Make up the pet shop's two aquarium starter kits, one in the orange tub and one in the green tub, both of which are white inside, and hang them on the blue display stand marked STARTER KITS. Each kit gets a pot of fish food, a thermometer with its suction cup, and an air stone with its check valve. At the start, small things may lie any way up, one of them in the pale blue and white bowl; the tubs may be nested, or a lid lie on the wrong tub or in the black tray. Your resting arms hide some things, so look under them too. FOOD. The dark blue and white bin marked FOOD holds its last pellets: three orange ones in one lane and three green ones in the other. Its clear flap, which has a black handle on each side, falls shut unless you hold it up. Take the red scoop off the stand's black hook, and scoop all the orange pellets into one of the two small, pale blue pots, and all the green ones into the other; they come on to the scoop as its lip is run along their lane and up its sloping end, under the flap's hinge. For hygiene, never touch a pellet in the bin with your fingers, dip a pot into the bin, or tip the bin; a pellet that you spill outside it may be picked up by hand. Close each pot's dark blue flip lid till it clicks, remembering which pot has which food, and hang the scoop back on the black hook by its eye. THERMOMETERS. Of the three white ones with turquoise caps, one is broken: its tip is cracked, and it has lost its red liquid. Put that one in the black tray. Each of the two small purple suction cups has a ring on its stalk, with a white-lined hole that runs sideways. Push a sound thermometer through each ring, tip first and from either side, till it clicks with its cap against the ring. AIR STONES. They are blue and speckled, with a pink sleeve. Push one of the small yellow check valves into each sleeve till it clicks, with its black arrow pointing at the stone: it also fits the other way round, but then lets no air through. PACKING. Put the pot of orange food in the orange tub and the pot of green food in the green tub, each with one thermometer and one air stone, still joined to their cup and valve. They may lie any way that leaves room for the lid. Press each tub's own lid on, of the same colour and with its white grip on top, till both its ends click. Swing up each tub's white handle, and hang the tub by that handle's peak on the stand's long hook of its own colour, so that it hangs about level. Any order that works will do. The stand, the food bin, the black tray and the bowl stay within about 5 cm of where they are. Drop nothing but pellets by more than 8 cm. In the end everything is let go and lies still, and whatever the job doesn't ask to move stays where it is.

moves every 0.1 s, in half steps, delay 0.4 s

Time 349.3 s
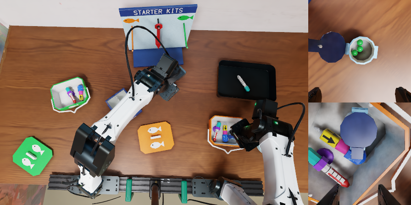C576 R582692263499600499550499413031 L515687316530592525564500424065

R457490489502442499500
R459492488502444499500
R459492488503444501500
R461492487502446499500
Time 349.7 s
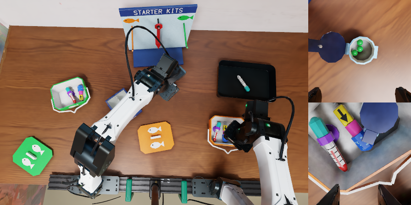C576 R576691262499600499570500429031 L515687316530592525564500424065

R464492488502452499500
R469494489502460499500
R476494492502468499500
R480494491502472499500
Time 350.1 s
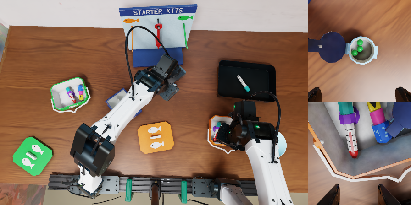C576 R568690262499600499589500455031 L515687316530592525564500424065

R481494493502476499500
R481494493502476499500
R481494493502476499500
R486494493502482499500
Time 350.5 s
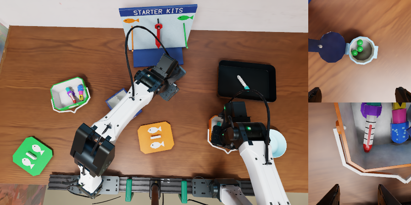C576 R563690261499600499597501474031 L515687316530592525564500424065

R493494493502488499500
R498494494502494499500
R500494496
R500494496
